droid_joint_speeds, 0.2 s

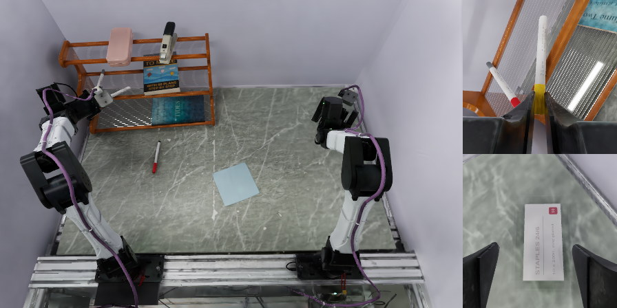R joints -3 118 69 21 27 14, 530 -403 78, 76 -50 -42, -55 -84 0, 83. L joints 26 117 90 -9 51 75, 540 444 179, 80 -48 -36, -58 -47 -66, 12. Camera -135 4 952, 50 -1 -86, -1 -100 1

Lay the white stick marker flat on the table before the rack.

[0.00, 0.00, 0.00, 0.00, 0.00, 0.00, 0.09, 0.09, -0.52, -0.66, 0.02, 0.11, 0.13, 1.00]
